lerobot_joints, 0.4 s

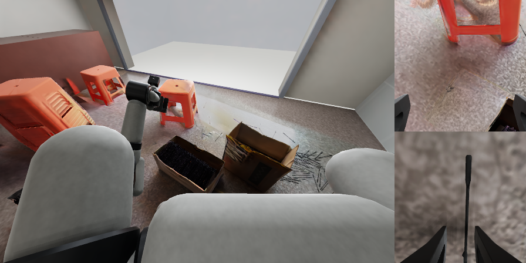R joints 8 80 -68 -67 -24 -11 7, 9 -503 20, -1 -1 -100, 100 9 -1, 24. L joints -11 19 6 -130 11 88 -2, 596 273 429, 74 11 -66, -4 -98 -21, 89. Torso joints 52. Base. Camera 63 60 774, 71 1 -71, 0 -100 0
{"right_j1.pos": 7.7, "right_j2.pos": 79.9, "right_j3.pos": -67.7, "right_j4.pos": -67.0, "right_j5.pos": -24.5, "right_j6.pos": -10.7, "right_j7.pos": 7.0, "right_grip.pos": 26, "left_j1.pos": -11.0, "left_j2.pos": 19.3, "left_j3.pos": 5.8, "left_j4.pos": -130.4, "left_j5.pos": 10.5, "left_j6.pos": 87.7, "left_j7.pos": -2.3, "left_grip.pos": 99, "t1.pos": 52.4, "forward.pos": 0.0, "left.pos": 0.0, "turn_left.pos": 0.0}

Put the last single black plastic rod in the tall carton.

{"right_j1.pos": 8.2, "right_j2.pos": 79.0, "right_j3.pos": -66.9, "right_j4.pos": -65.9, "right_j5.pos": -24.9, "right_j6.pos": -11.3, "right_j7.pos": 6.9, "right_grip.pos": 14, "left_j1.pos": -11.0, "left_j2.pos": 19.3, "left_j3.pos": 5.8, "left_j4.pos": -130.4, "left_j5.pos": 10.5, "left_j6.pos": 87.7, "left_j7.pos": -2.3, "left_grip.pos": 99, "t1.pos": 52.4, "forward.pos": 0.0, "left.pos": 0.0, "turn_left.pos": 0.0}
